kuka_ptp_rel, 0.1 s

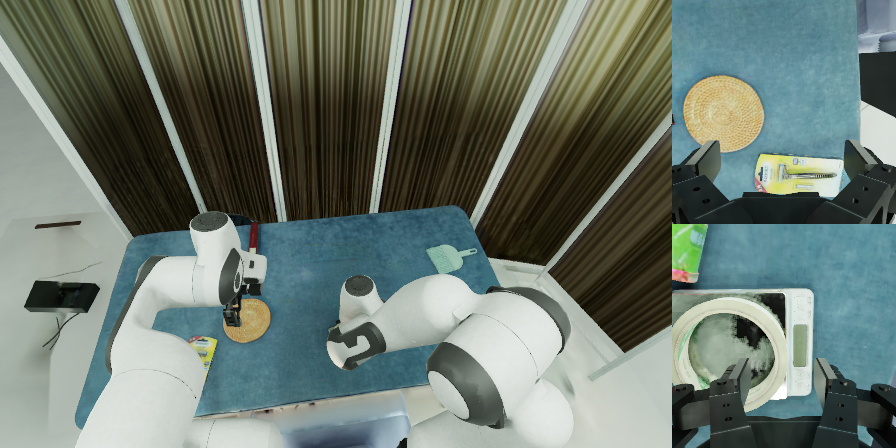R joints 9 -2 25 -161 5 158 59, 313 -48 74, -2 0 -100, -97 -26 2, 45. L joints 0 -40 0 -154 0 112 46, 323 252 298, -3 0 -100, -100 1 3, 85. Camera -128 33 1139, 66 -3 -75, -4 -100 1

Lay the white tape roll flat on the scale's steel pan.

R: PTP_REL {A1 0.36, A2 -1.81, A3 -0.21, A4 0.17, A5 0.55, A6 -1.84, A7 -0.22}
R: GRIP(45.0)
